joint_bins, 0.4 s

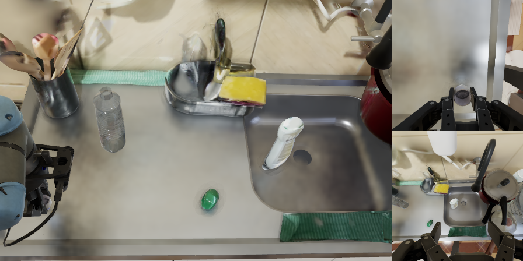R joints -74 -54 -112 -77 84 14, 375 -372 517, 48 0 -88, 0 -100 -1, 88. L joints -79 -102 -147 -20 91 101, 347 248 52, -1 0 -100, -100 0 1, 33. Camera -10 -26 830, 58 -7 -81, -3 -100 6

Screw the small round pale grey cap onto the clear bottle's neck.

128 128 128 128 128 128 255 116 123 122 158 130 125 0
